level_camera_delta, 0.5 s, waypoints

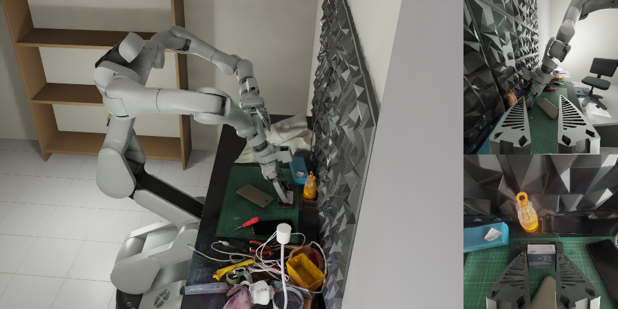R 215 1216 1504, 43 90 -6, -13 0 -99, 71. L 106 1026 1685, 14 35 -93, -99 0 -16, 85. Camera 1244, 0 56 83, 100 0 0

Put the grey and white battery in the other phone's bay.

R506500497500500500489 L500500500500500500501
